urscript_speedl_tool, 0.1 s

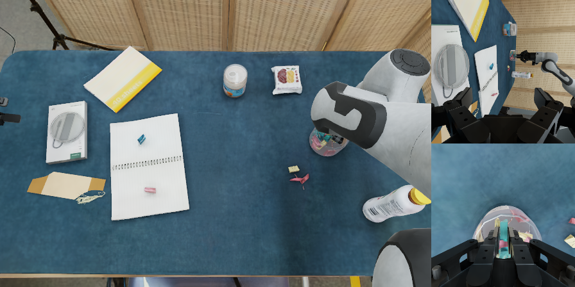R 337 755 328, 0 100 1, -64 1 -77, 11. L -525 667 357, 97 26 0, 26 -97 0, 85. Camera 824, -1 93 37, 100 1 0

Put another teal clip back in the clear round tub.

speedl(in_tool([0.001, 0.004, 0.003, 0.00, 0.00, 0.00]), a=5) # right
rq_move(255) # right
speedl(in_tool([0.000, 0.000, 0.000, 0.00, 0.00, 0.00]), a=5) # left
rq_move(1) # left
